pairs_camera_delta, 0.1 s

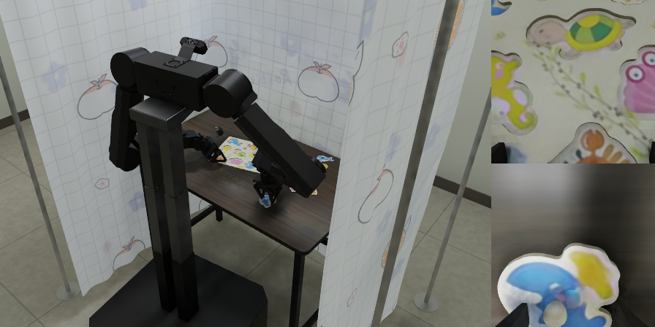R 87 139 1917, 1 83 56, 76 36 -54, 49. L -112 -37 2176, 65 40 65, 42 52 -74, 81. Base. Camera 1217, 0 -83 -56

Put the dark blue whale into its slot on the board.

R: position x=-1 y=+0 z=+1 grip=+1 | L: position x=-7 y=+11 z=+0 rotation rx=-1.1 ry=-0.6 rz=+1.0 grip=-1 | base forward=+0 left=+0 turn_left=+0.0
